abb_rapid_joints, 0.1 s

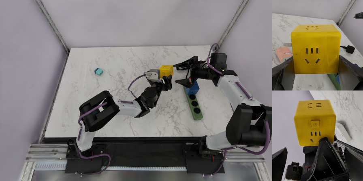R joints -6 86 62 -24 -50 69, 357 -181 220, 49 74 -46, -51 -18 -84, 85. L joints -59 117 62 63 -36 -17, 362 -119 190, 92 -38 11, -39 -84 38, 58. Camera -111 15 855, 50 3 -87, 1 -100 -3
T_ROB_R: MoveAbsJ [-5.7,85.9,61.9,-23.5,-50.4,68.9], vmax, fine, tool0;
T_ROB_R: g_MoveTo 85.5;
T_ROB_L: MoveAbsJ [-58.8,117.1,62.4,63.3,-36.2,-17.0], vmax, fine, tool0;
T_ROB_L: g_MoveTo 58.3;

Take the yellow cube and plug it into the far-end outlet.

T_ROB_R: MoveAbsJ [-5.8,85.5,61.0,-20.3,-50.4,69.3], vmax, fine, tool0;
T_ROB_L: MoveAbsJ [-58.7,117.0,62.4,63.0,-36.0,-17.0], vmax, fine, tool0;
T_ROB_L: g_MoveTo 17.8;
